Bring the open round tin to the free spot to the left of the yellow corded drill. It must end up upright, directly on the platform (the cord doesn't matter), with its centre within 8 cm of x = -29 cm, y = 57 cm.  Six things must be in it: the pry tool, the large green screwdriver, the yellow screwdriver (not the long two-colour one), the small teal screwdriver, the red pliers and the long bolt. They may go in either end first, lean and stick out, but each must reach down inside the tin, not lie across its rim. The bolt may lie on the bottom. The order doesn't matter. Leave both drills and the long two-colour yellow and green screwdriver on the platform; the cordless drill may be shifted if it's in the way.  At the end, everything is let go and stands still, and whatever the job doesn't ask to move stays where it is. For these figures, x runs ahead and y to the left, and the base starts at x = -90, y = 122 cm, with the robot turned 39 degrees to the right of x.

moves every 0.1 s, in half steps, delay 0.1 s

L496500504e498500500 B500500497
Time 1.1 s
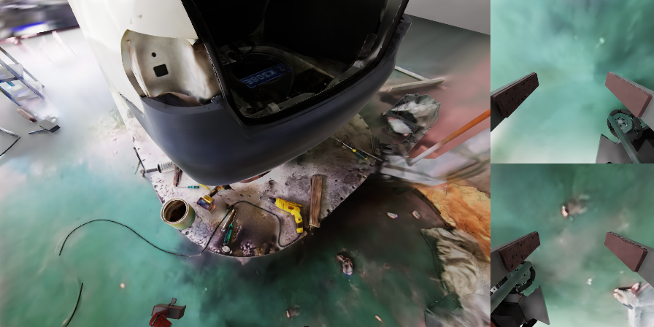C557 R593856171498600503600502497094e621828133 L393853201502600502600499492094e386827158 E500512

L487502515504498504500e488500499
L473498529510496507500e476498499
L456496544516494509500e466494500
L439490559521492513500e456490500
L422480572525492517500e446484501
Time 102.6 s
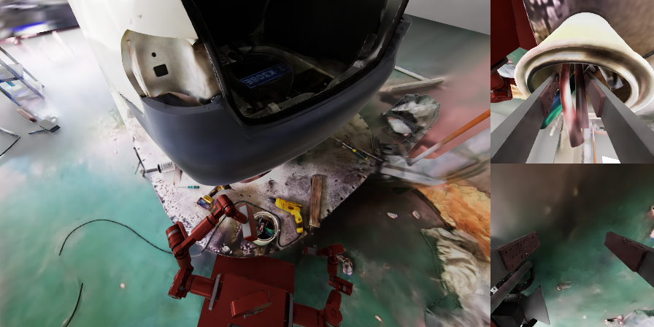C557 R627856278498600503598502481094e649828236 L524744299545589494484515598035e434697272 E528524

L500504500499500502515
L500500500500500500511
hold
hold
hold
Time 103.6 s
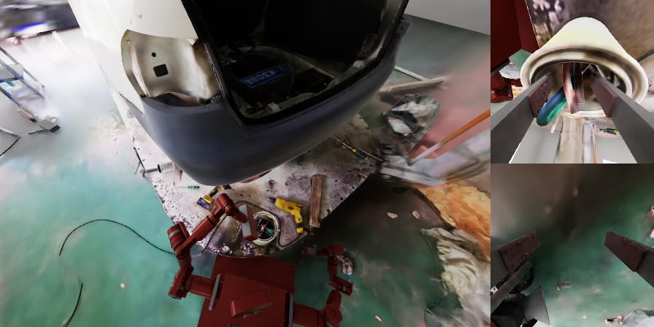C557 R627856278498600503598502481094e649828236 L523742300543590494483514598050e436697272 E528524

L487480502505502504500
L482480505507502504500
L481482507509500507500
L481484507512500510500
L479488509516502511500
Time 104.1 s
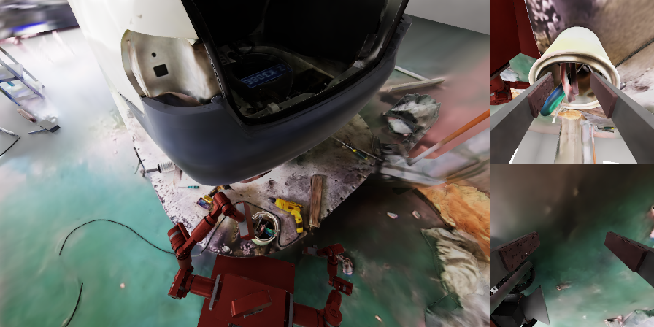C557 R627856278498600503598502481094e649828236 L518736301539592499483508598050e438697271 E528524

L481490507514502510500
L486492506512500508500
L490496507510500507500
L490494506509500507500
L491496504509500507500
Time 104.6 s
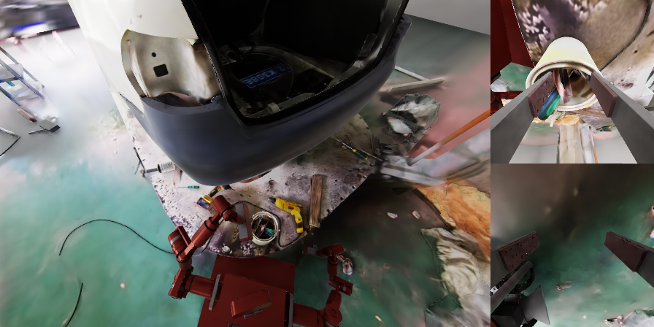C557 R627856278498600503598502481094e649828236 L514734303532594510484496599050e441696267 E528524

L493496504507500506500
L493496504507500506500
L493498504507500506500
L493498504505500504500
L493498502505500504500
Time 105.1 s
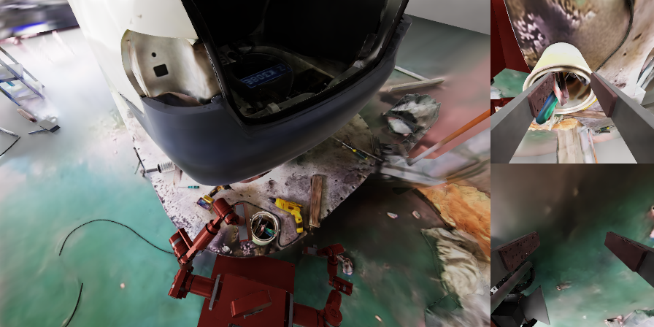C557 R627856278498600503598502481094e649828236 L512733304527595516484488598050e443696265 E528524

L496498501
L497498503503500503500
L495498503503500503500
L496498501503500503500
L496498501503500503500
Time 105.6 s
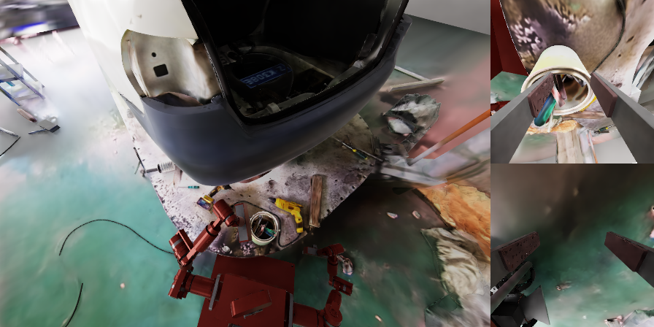C557 R627856278498600503598502481094e649828236 L511732305524595519484485598050e444696263 E528524

L495498503503500503500
L495498503503500503500
L498498501505500504500
L498498501
L495498503503500503500e500504508
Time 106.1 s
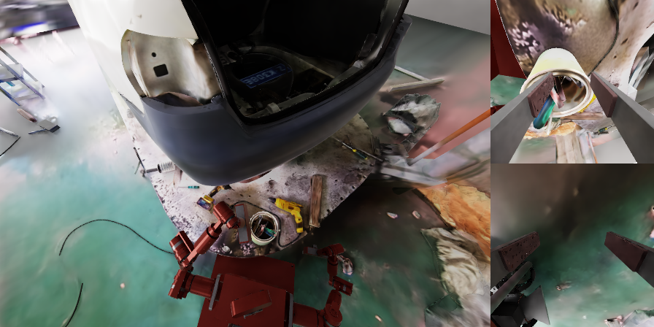C557 R627856278498600503598502481094e649828236 L510732305522595522485481597050e445696262 E528524

L495498503503498503500e500504508
L495498503503498503500
hold
hold
hold
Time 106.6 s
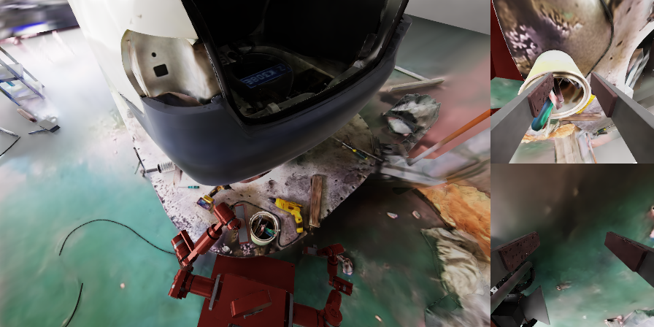C557 R627856278498600503598502481094e649828236 L509731306519595525484478596050e445696263 E528524

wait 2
L497504503501500502500e499500502
L489512516502502507500e500502506
L481520532505502512500e503504511
L468530545508502517500e503508518
L458538559508504523500e504510524
L449542569510506530500e509514527
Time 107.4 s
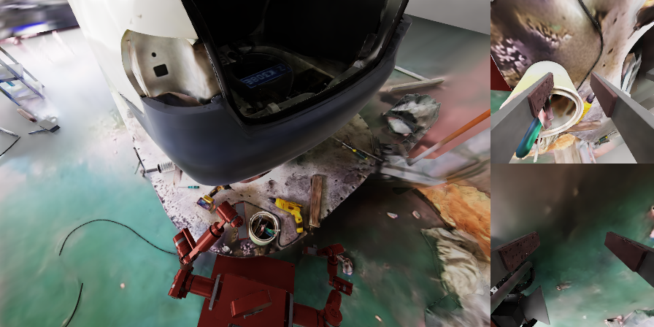C557 R627856278498600503598502481094e649828236 L504736314509595529489472595050e446698266 E528524

L439544576511508534500e508516531
L432542578510508538500e507518533
L427542581511510543500e510522536
L425538583510512544500e508524538
L423530580508514546500e507526540
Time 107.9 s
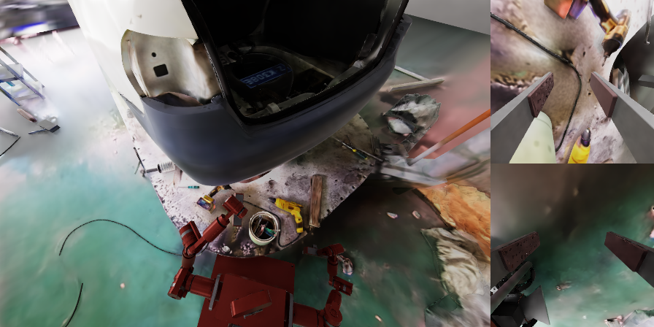C557 R627856278498600503598502481094e649828236 L486747335479589539509462592050e448702274 E528524

L424524578507516548500e508528538
L431518574507516550500e509528536
L436512571505516549500e511530534
L442504565503514547500e508528531
L450498561502514544500e508528531
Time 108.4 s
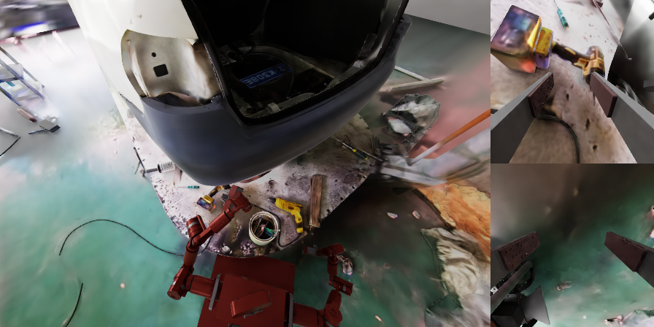C557 R627856278498600503598502481094e649828236 L467751355449570550539468586050e450709284 E528524

L460496553501514542500e504526528
L468494547502512538500e504524524
L476492539501510532500e503520520
L483492531499510525500e502516515
L488494521499506518500e499510510
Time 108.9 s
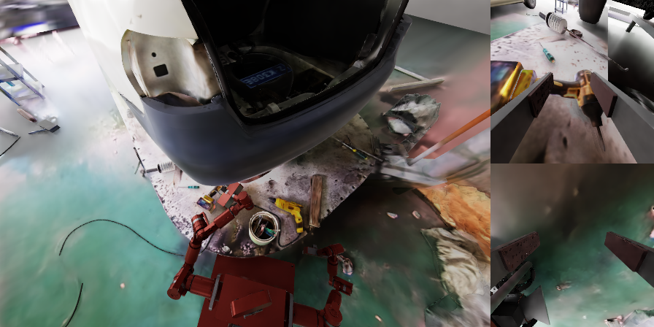C557 R627856278498600503598502481094e649828236 L457749367434549557557484580050e451715290 E528524

L492498512501502511500e500508506
L499500504e499502502
hold
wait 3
L491504502498498499500e498500501
L471514508494492498500e495506509
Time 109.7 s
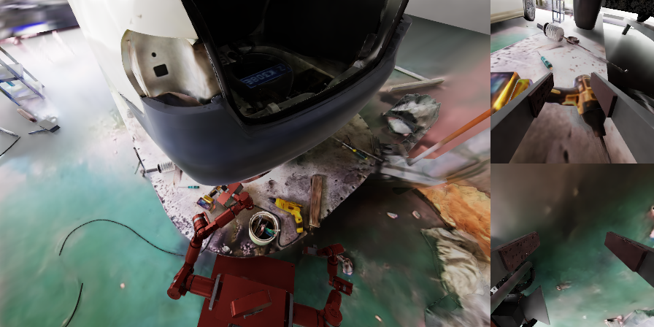C557 R627856278498600503598502481094e649828236 L456749370432544558560488579050e452717292 E528524

L444526513490482497500e498514516
L423538516487474496500e498522522
L410542516487470496500e496528528
L404542516488468497500e493530531
L402540514491470495500e493532533
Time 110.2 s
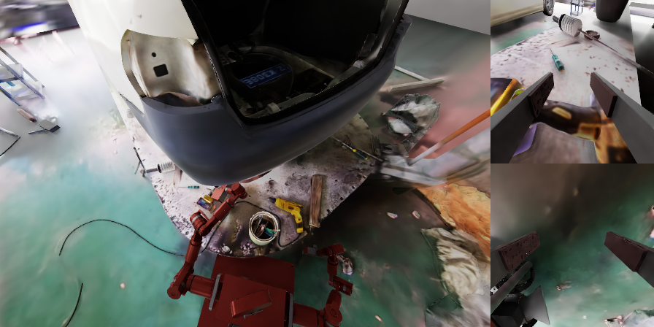C557 R627856278498600503598502481094e649828236 L438757373423551539542495591050e451721297 E528524

L409534514493472494500e489530530
L422524511495476496500e494532529
L435520511497482497500e493530525
L450514509499488498500e491520518
L472506504500494500500e495512511
